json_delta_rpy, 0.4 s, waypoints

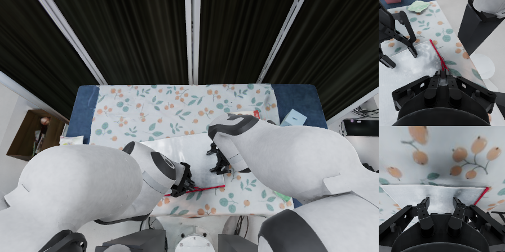R 392 -75 22, -11 50 -86, -97 -23 0, 59. L 291 7 28, -16 -55 -82, -96 28 0, 11. Camera 194 -20 864, 39 5 -92, 6 -100 -3

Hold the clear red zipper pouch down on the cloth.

{"right": {"position": {"x": -4.0, "y": -4.8, "z": -9.0}, "rotation": {"roll": -0.7, "pitch": 0.5, "yaw": 0.4}}, "left": {"position": {"x": -20.6, "y": 77.4, "z": 12.1}, "rotation": {"roll": -0.6, "pitch": 0.2, "yaw": -0.7}, "grip": 0.01}}
